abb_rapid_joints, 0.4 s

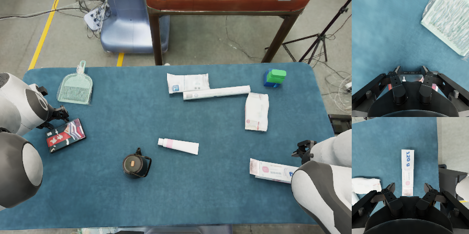R joints 8 -25 -31 -159 -19 136 46, 343 -381 181, 1 -1 -100, -99 14 -1, 80. L joints 6 34 20 -117 -21 146 -35, 528 507 21, -1 -2 -100, 50 -87 1, 56. Camera 226 -13 864, 38 2 -92, 4 -100 -1
T_ROB_R: MoveAbsJ [8.0,-25.2,-31.1,-159.2,-19.0,136.0,46.1], vmax, fine, tool0;
T_ROB_R: g_MoveTo 79.8;
T_ROB_L: MoveAbsJ [5.8,33.8,20.1,-116.8,-21.1,146.2,-34.6], vmax, fine, tool0;
T_ROB_L: g_MoveTo 56.1;

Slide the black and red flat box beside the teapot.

T_ROB_L: MoveAbsJ [2.9,25.6,20.7,-131.3,-19.8,154.0,-33.8], vmax, fine, tool0;
T_ROB_L: g_MoveTo 56.5;
